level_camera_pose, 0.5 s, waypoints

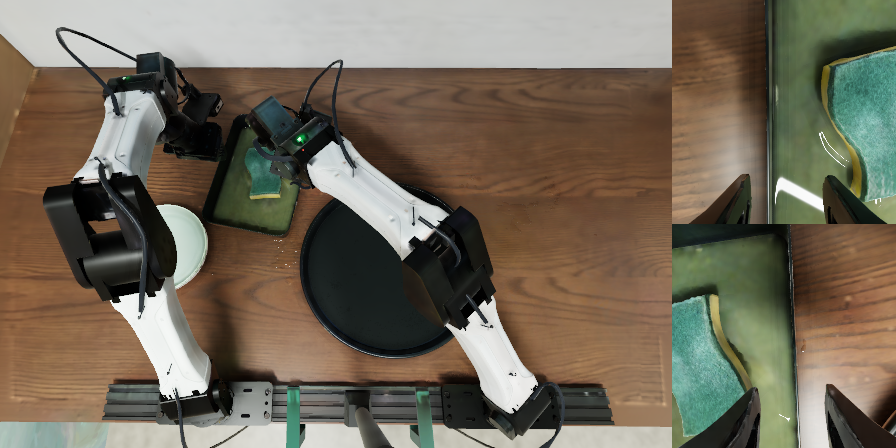R -68 689 374, -6 90 43, 96 17 -22, 31. L -251 701 409, 21 96 18, 97 -18 -19, 35. Camera 789, 0 94 34, 100 0 0
R483672344494590543596517478031 L437675352521596518597482481035

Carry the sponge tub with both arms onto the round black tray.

R482674343495590542596516479032 L437673353522595520596482480034
